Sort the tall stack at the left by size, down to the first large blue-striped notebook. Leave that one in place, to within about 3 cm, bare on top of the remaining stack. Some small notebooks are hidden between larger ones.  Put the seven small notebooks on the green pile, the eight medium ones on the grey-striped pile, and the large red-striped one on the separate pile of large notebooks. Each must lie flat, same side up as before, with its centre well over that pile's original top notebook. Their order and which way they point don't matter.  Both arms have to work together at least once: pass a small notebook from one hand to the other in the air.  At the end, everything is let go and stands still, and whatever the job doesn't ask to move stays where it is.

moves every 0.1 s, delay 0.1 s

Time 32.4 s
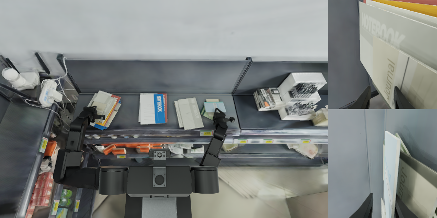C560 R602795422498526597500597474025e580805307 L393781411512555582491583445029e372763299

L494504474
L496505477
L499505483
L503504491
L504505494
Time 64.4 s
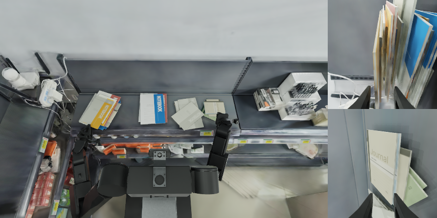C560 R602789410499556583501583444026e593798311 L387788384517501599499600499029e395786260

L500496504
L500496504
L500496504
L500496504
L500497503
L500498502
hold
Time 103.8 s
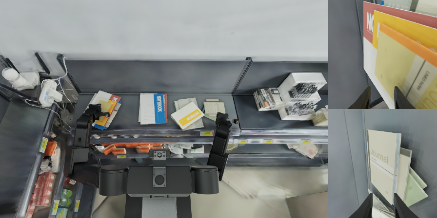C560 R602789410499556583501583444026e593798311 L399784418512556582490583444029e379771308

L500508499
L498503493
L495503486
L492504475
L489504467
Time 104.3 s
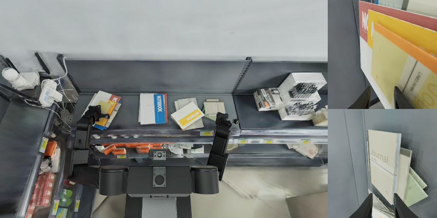C560 R602789410499556583501583444026e593798311 L398785415512556582491583445029e379772304

L487503464
L487503465
L491503472
L494503479
L498503488
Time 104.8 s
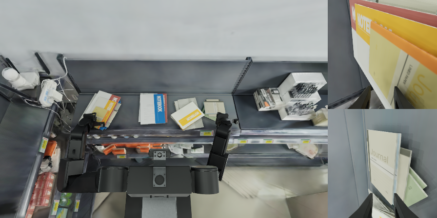C560 R602789410499556583501583444026e593798311 L393785401512556582490583445029e375770290

L499503493e496494493
L500499496
L500495497
L501487495501501499500
L500480494503501499500
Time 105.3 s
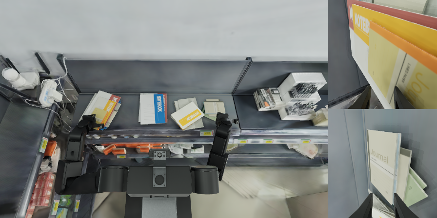C560 R602789410499556583501583444026e593798311 L392785398513557581491582444029e375769286

L497484482510500499500
L496487471516501498500
L494500460517500497500
L496502462520500495500
L494502464521499494500
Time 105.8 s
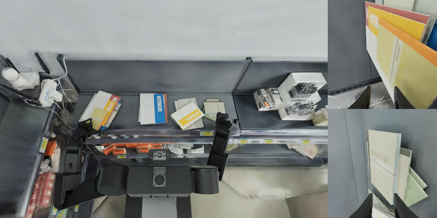C560 R602789410499556583501583444026e593798311 L390781387515536592492593464029e379772269

L490502467521498495500
L489509475517498495500
L487520482512497495500
L488529491507497497500
L492535495504497497500e517514499
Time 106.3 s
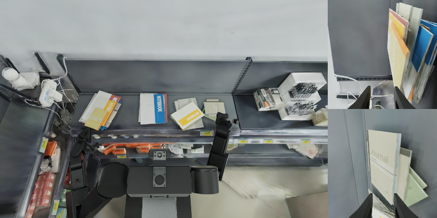C560 R602789410499556583501583444026e593798311 L388783375518503598497600497029e394782252

L498524506502498497500
L503514515
L506497523
L507491525503500499500
L506493521
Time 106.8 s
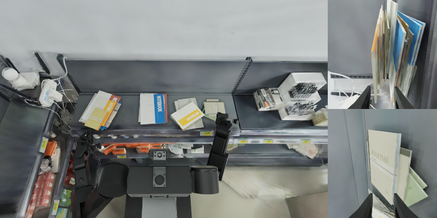C560 R602789410499556583501583444026e593798311 L389791378517501599499600499029e398787255

L504494519
L502495513
L501494508
L499496504
L499496504
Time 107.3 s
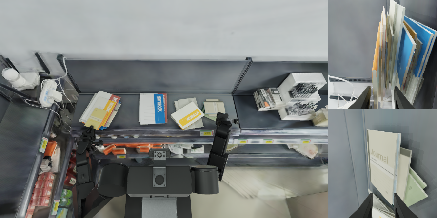C560 R602789410499556583501583444026e593798311 L391791383517501599500600499029e398789259

L499497503
L499498502
hold
hold
L500499501500500500471
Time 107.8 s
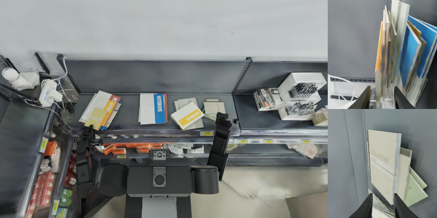C560 R602789410499556583501583444026e593798311 L390790384517500599500600500029e397789260

L500499500500500500471
L500500500500500500485
hold
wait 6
R493498499501498500508 L500493498501500500498
R487496497503496500508 L500486497503500500498
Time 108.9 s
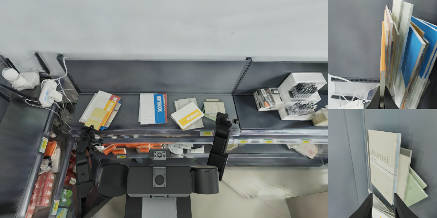C560 R602789410499556583501583444027e593799310 L390790384517499599500600501003e398789260

R472490493508493501505 L509478493504500500498
R459488489512490502500 L518474488504501499498
R445487488514487503500 L539474482504504500498
R442487486514487504500 L554480478502504500498
R441487487514486504500e465516481 L568485481502506500498
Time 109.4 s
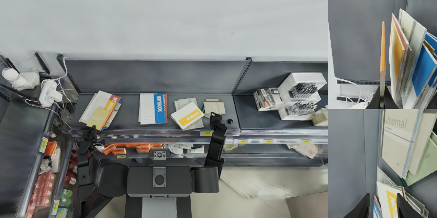C560 R586784406485541590508591460033e587803304 L398784380517499599500600501003e399788257

R438490488513484505500 L575486485502508500498
R437496491510483505500 L575485497502508499498e507508506
R436499493508481505500 L574486504502508499498e505511518
R435500495508480506500 L572487514502509499498
R436502496507481506500 L569481523505508498498
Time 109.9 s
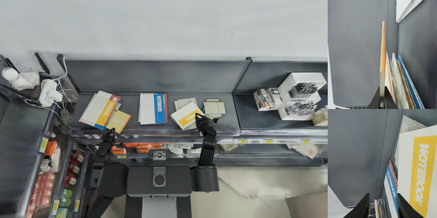C560 R558778402456519588510598484033e575808296 L431784379526504597498600496003e404792257

R436507496504481507500 L568480525505508498498
R436508496504480507500e476505503 L568484524504508497498
R437507497503481507500e474504506 L566484524504507497498
R438508499502483508500 L564488525503507497498
R441505501502486505500 L554491521502506498498e520510544
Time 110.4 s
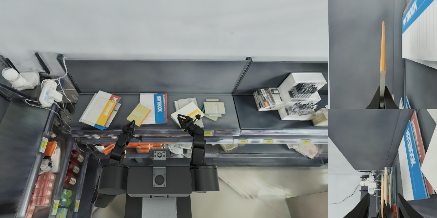C560 R528778398428504570504600499033e566810297 L462780391537501593498600499003e413803279

R443504503500490504500 L544494518501504498498e516506538
R445498505500492503500 L530495512501504499498
R448498507499494502500e484499520 L522494509501503499498
R459498512500496501500e491497522 L510495506
R467499514500497500500 L505493503
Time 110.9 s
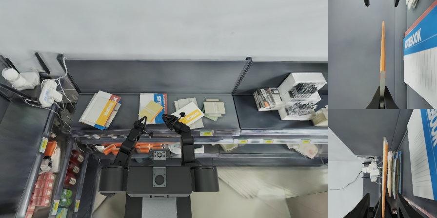C560 R503779400419501559501600500033e558810303 L478780397542502591498600499003e419805293

R475499514 L502493502
R477498511 L502493502
R486499507e500497511 L502493502
R492499504e504498508 L502493502
R495500500 L502494501
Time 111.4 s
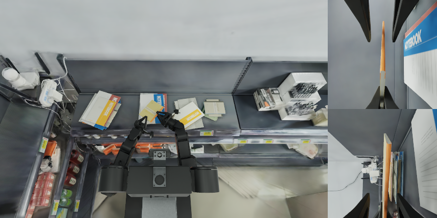C560 R495779404419500558499600499033e555809309 L479780398542502591498600499003e420805294

R500501502 L501497501
R499501502 L500498500
R499501502
hold
hold
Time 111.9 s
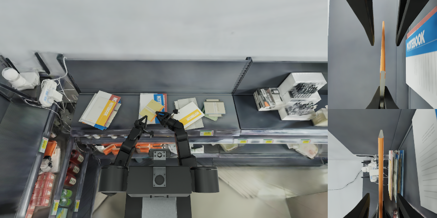C560 R494779404418500558500600499033e556809309 L479779398542501591499600500003e420806294

hold
hold
hold
R500499500500500500467
R500500500500500500467
R500499500500500500481
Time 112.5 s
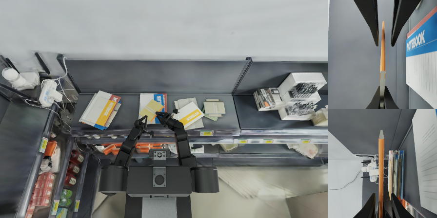C560 R494779404418500558500600500011e556809310 L479779398542501591499600500003e420806294

hold
hold
hold
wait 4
L500500500500500500528
L500500500500500500528
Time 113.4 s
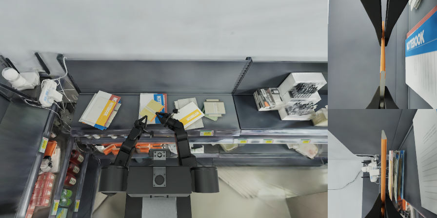C560 R494779405418500558500600499003e556809310 L479779398542501591499600500007e420806294

L500500500500500500520
hold
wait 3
L497500493
L493500486
R507500497500502500498 L483500481498499501500
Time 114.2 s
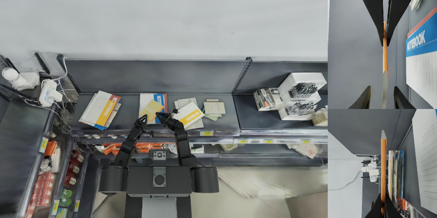C560 R494779405418501558500600499003e557809309 L479778398542500591499600501029e419805294

R514500493500504500498e515501490 L473505479495498502500
R533499487501508500498e521503477 L458503494492497505500
R546501481501511499498 L450500508489496506500
R558499492499516500498 L442493519489494508500
R565496504499517500498 L441485523490494508500
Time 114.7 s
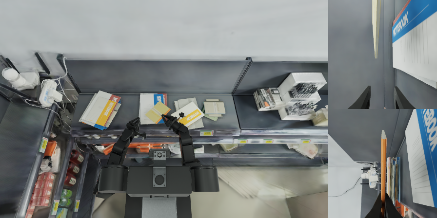C560 R507781401426502567501600498003e563810302 L464782395539518590496598482029e411802291

R570494514501518499498 L440485523490494508500e465476529
R570495515500518499498 L439490523489494507500e464473527
R568498515499517499498 L435496525488493508500
R569497515499517499498 L435499525486492506500
R570498516499518499498 L436501523488492505500
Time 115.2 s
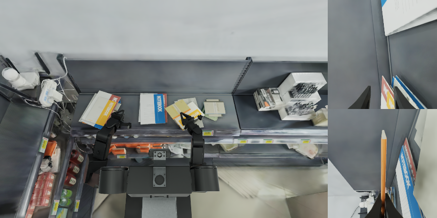C560 R539781407449505586502600495003e569810297 L438778405529541586488591461029e397791304

R570496518499518499498e503498509 L435501522490492504500
R569500518498517500498e502498513 L434509518491492504500
R569501518498518500498 L435510518493491503500e470468499
R567506516496517500498 L443515513493492502500e475473496
R567508514494515499498 L451516510494494502500
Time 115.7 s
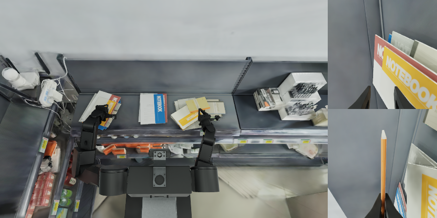C560 R571781415476508597502600492003e572808301 L410778414518553583490585448029e386779309

R564511513492513499498 L468518507496496502500
R562513511492512500498 L479519503497497502500
R552518509492510500498 L488512500498498502500
R542523507492508500498 L492509497497499501500
R524523504493504501498 L494506497
